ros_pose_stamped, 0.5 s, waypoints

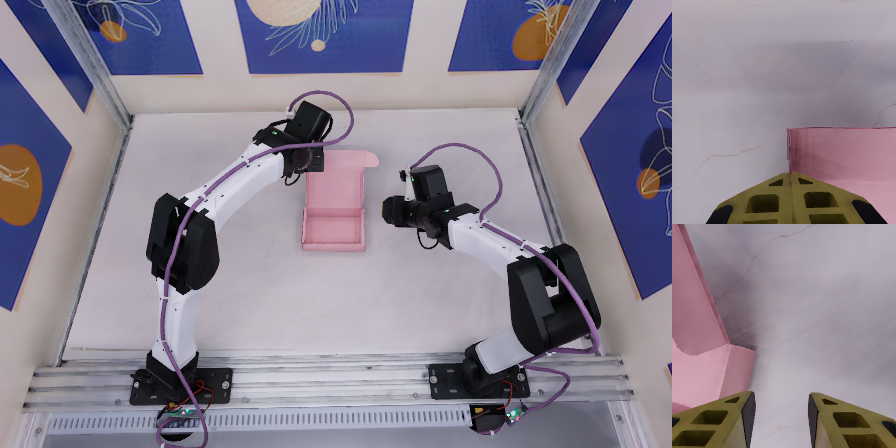R 370 -156 93, 59 32 -74, 15 -94 -29, 30. L 475 57 156, 61 -2 -79, -3 -100 -1, 0. Camera -179 -11 955, 51 -1 -86, -2 -100 0
right_pose: {position: {x: 0.3700, y: -0.1555, z: 0.0927}, orientation: {x: -0.932, y: -0.022, z: -0.322, w: 0.165}}
right_gripper: {position: 0.0299}
left_pose: {position: {x: 0.4752, y: 0.0566, z: 0.1560}, orientation: {x: 0.946, y: -0.017, z: 0.322, w: 0.003}}
left_gripper: {position: 0.0002}

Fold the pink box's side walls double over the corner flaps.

right_pose: {position: {x: 0.4206, y: -0.1591, z: 0.1314}, orientation: {x: -0.858, y: -0.140, z: -0.323, w: 0.375}}
right_gripper: {position: 0.0363}
left_pose: {position: {x: 0.4752, y: 0.0566, z: 0.1560}, orientation: {x: 0.946, y: -0.017, z: 0.323, w: 0.002}}
left_gripper: {position: 0.0000}
